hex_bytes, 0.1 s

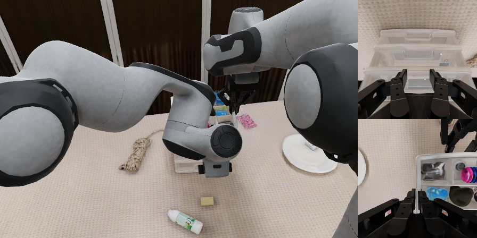R 170 568 676, 1 100 -1, -100 1 -7, 5. L 71 653 584, -5 76 64, -100 0 -8, 42. Camera 799, -2 67 74, 100 3 0

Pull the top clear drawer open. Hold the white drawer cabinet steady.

7F77FD8058098087FBFFF7FB7FE8038008008003D2
